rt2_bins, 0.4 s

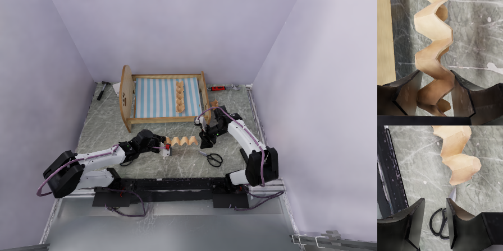R 194 -144 129, -9 69 -71, 94 -18 -30, 33. L 225 66 85, 43 -70 -57, -78 1 -62, 43. Camera -193 -20 974, 51 -5 -86, 0 -100 6

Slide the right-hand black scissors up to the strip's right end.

0 110 96 109 125 102 101 161 128 133 118 128 165 133 136
